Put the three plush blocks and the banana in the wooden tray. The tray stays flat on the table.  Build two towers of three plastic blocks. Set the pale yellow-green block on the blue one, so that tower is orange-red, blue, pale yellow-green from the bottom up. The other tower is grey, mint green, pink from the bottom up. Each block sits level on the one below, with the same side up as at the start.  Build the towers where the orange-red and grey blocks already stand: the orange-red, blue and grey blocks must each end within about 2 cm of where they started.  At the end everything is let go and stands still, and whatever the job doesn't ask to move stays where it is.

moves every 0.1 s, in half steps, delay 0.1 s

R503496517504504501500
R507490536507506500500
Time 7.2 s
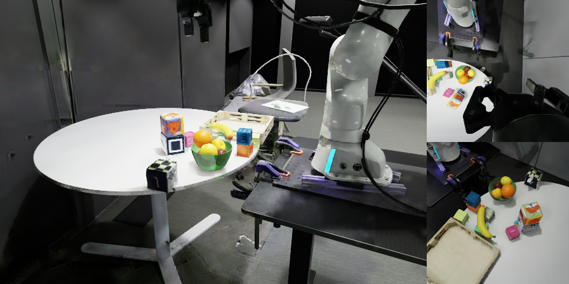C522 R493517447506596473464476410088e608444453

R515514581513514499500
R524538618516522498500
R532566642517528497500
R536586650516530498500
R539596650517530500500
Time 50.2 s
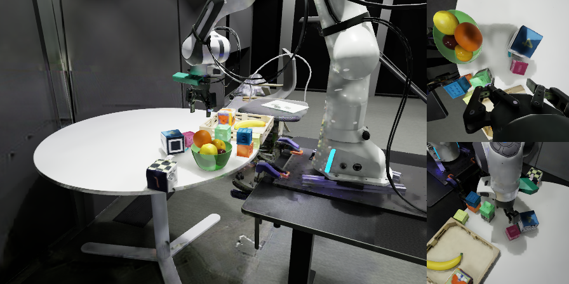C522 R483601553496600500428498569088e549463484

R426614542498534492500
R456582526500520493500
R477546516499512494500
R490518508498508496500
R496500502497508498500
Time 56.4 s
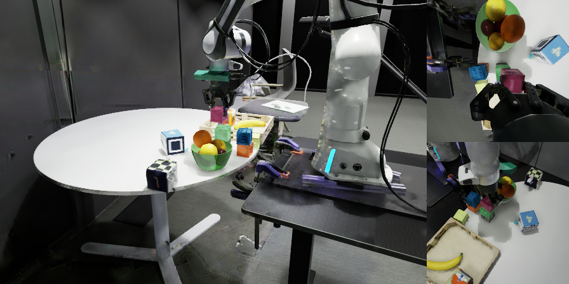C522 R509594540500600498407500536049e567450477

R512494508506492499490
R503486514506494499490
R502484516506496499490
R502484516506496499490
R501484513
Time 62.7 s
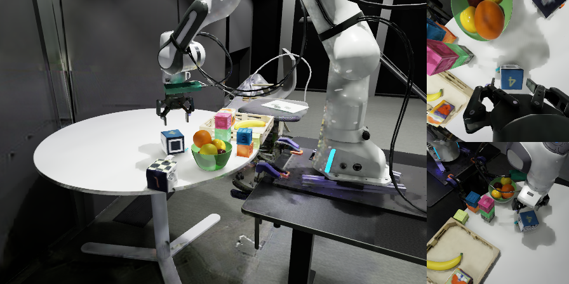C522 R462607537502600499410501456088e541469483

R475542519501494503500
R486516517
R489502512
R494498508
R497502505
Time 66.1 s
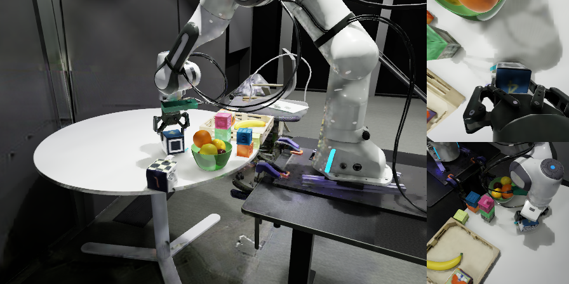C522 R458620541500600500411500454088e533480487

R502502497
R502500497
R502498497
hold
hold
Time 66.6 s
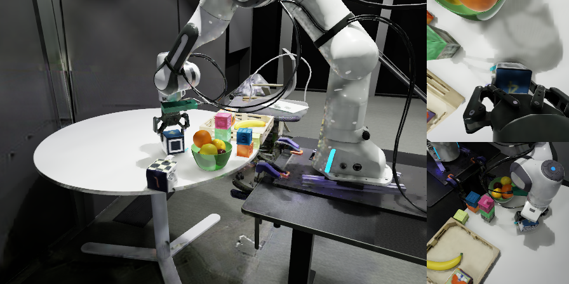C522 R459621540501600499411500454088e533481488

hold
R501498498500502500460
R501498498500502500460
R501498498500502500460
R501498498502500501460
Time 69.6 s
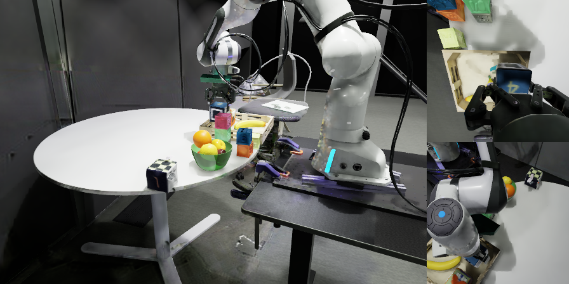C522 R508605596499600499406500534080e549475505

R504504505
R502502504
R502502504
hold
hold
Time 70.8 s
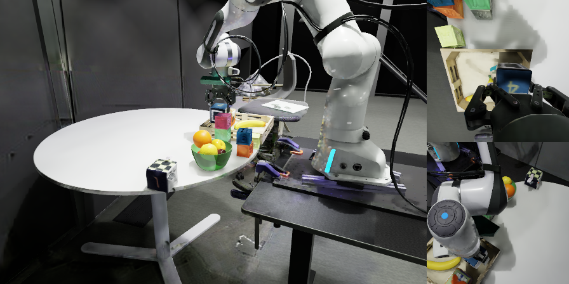C522 R509610597502600500406502533080e547478506

R496560499
R492548502
R491532503498500506490
R491518503497500508490
R492508502497500508490
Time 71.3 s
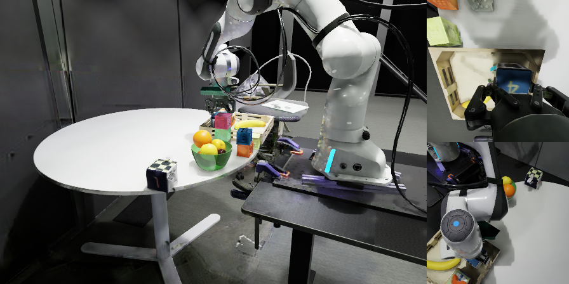C522 R509618597504600501406503533080e544483508

R492502502497500508490
R491500499497500508490
R491500499497498508490
R492500497497498508490
R494500498497498505490
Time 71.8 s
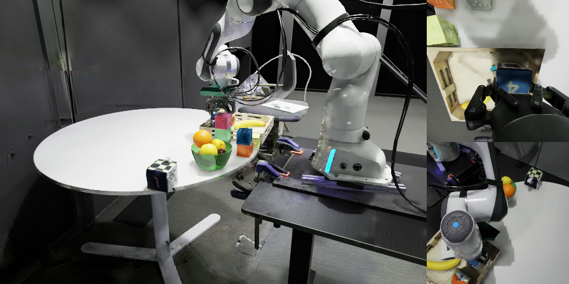C522 R509619597502600501406502533080e545483508

hold
hold
R498498496
R499498494
R499498494
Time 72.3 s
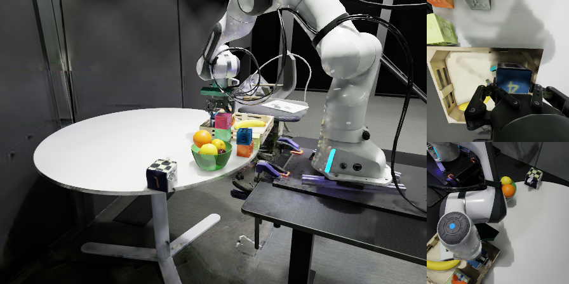C522 R508619597500600500405500532080e545483509

R501498496
R502498497
R502498497
R502498497
R502498497500500500514
R501496498500500500508
R501496498500500500508
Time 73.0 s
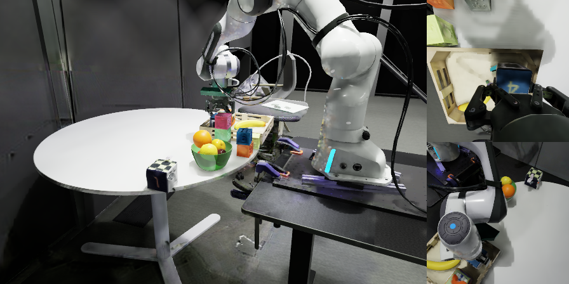C522 R508619597500600500405500532085e545483509

R501496498500500500506
R501466498
R501436498
R515424481
R529422464500498500500
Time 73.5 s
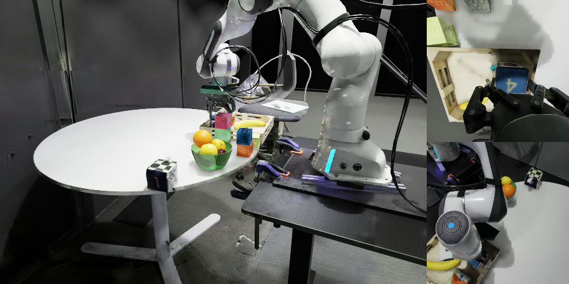C522 R508614598499600499406500533088e547480507

R563444425499494497500
R591466390501490496500
R610486367501488496500
R618494358505488496500
R619500353505488496500
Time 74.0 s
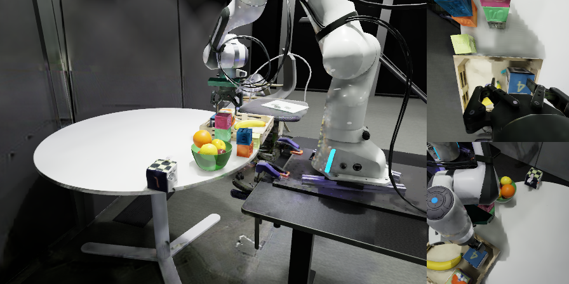C522 R521608581499600497404500529088e554467499

R618502355505486496500
R613508362506486499500
R608512370506486499500
R586524394506488499500
R564534416506490499500
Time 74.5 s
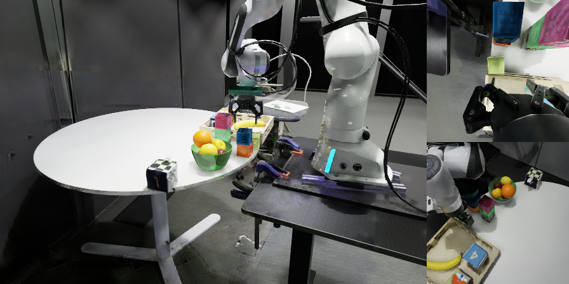C522 R540612559501600497403502524088e561458492

R534524450506494502500
R515512478505496503500
R505500496505498503500
R501494506505500503500
R500494507506500502500
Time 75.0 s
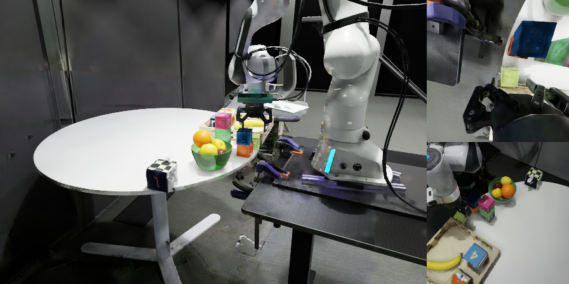C522 R544616553501600497402502521088e563457491

R498494506506500502500
R499494502
R501496498
R502496497
R502496497
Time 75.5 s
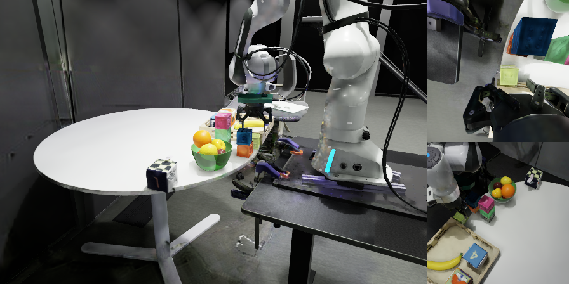C522 R544616553501600500402501521088e563457491

R501496498
hold
hold
hold
hold
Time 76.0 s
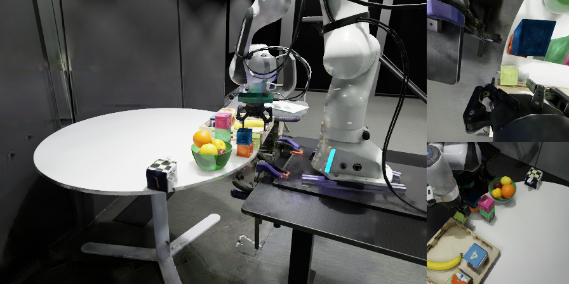C522 R544615553500600500402500521088e564457492

hold
R500526500
R498548499
R499562502
R504572505
R506568509
R504558512
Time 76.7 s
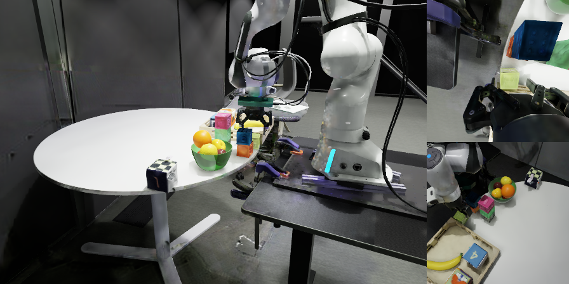C522 R544620551499600500402499521088e563458494

R499544516
R496532517
R494526515
R495522514
R495522514
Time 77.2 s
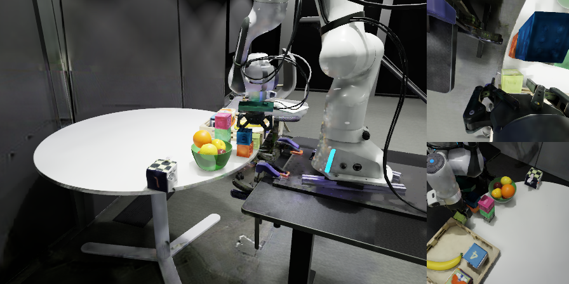C522 R544623552500600500402500521088e561461497

R498522513
R498522513
R499520509
R498514506
R499506502
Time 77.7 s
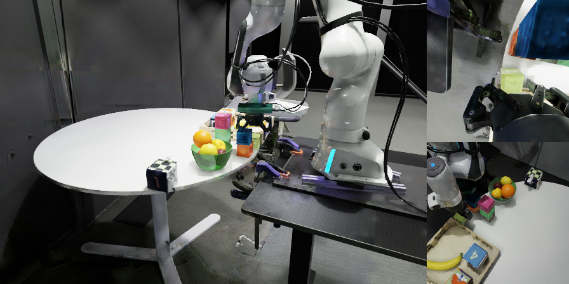C522 R544626553501600499402501521088e559463499

hold
R499492497
R499490497
R499490497
R499490497
R499490497
R499490497
R499492497
R501492496
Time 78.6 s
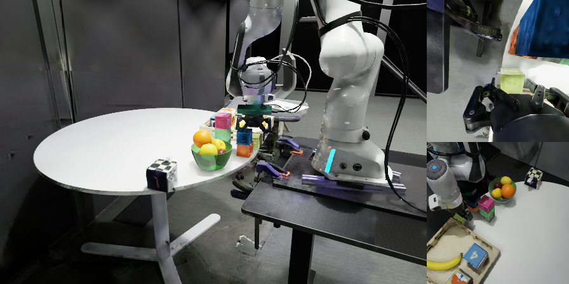C522 R543626554501600500402501521088e558464499

R503494495
R504496493
R506498492
R504500493
R503500495
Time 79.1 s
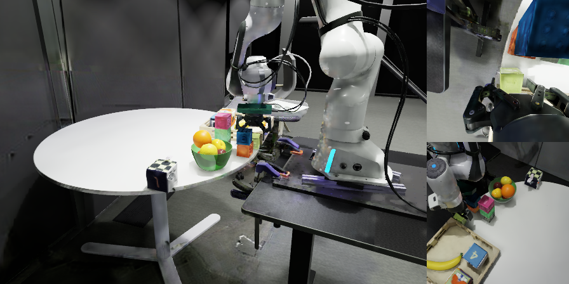C522 R544626553501600500402501521088e559463499

hold
hold
hold
hold
R499500502499500502460
R499500502499500502460
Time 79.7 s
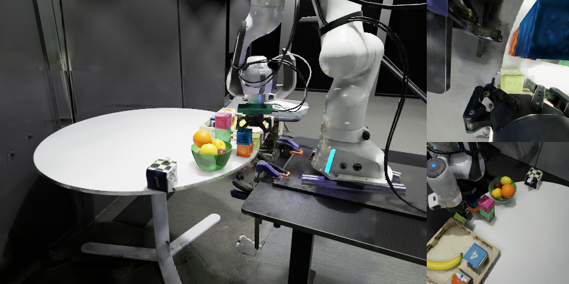C522 R544626553501600500402501521079e559463499

R499500502499502502460
R499500502499502502460
R499500502500502500460
R500502500500500500460
R498464499500500500460
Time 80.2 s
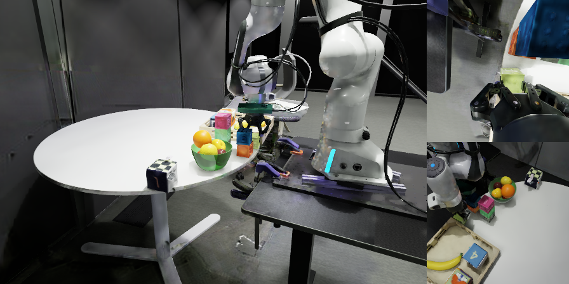C522 R544625553500600500402500521048e560461497

R498428499500500500460
R497374498
R496334492
R480320458502504501490
R466324426502506504490
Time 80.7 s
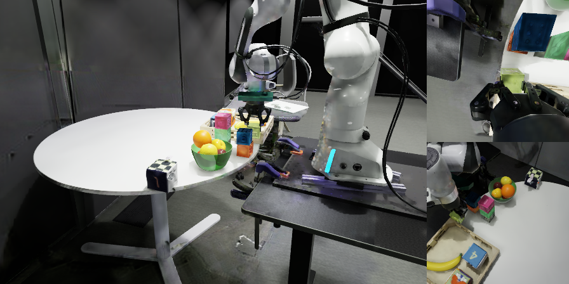C522 R544607556502600499402502521048e569454488

R446366384501508506490
R433404356501510506490
R443468374502508504490
R456514405503506499490
R478530451504504498490
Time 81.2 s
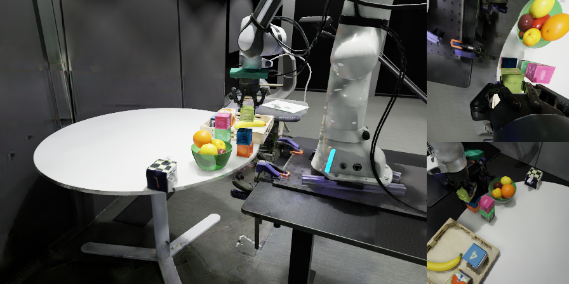C522 R534590533498600496403499525048e591444473

R488528489508504496490
R490518510507504497490
R490512518508504498490
R489510519508504498490
R489512519507504497490
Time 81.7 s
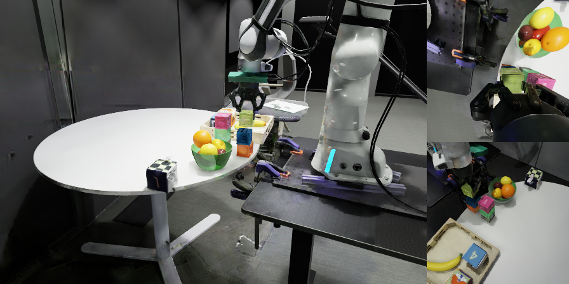C522 R533592530498600497403499525048e591444472

R493512514507502497490
R494510513505500496490
R497506512
R498500511
R499496509
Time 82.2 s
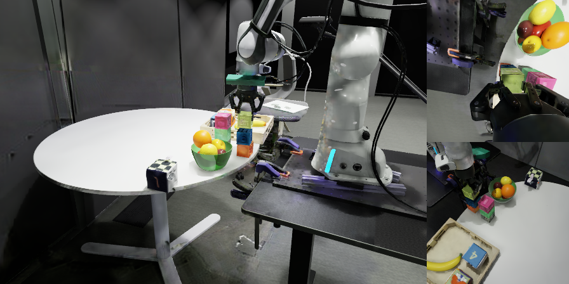C522 R532594531500600499404500526048e589444473

R501494506
R503496499
R502496497
R502498494
R502498494
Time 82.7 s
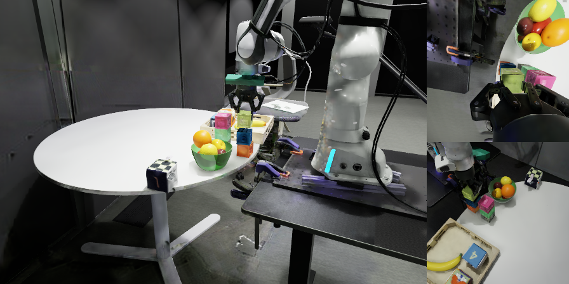C522 R532594532500600500403500526048e588445473

R502498494
R502498494
R502498494
R502498494
R501496496
R501496496
R499496497
R499496497
R499496497
R499506497
R498516496
R498522496
R498528499
R497528501
